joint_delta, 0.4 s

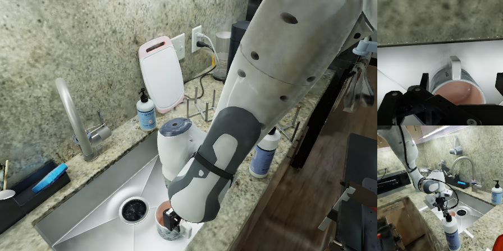R joints 14 55 -3 -110 12 159 11, 541 101 138, -10 2 -99, 20 98 0, 87. Camera 369 401 795, 37 -66 -65, -87 -49 0

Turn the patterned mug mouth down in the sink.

R498512503500498519496460
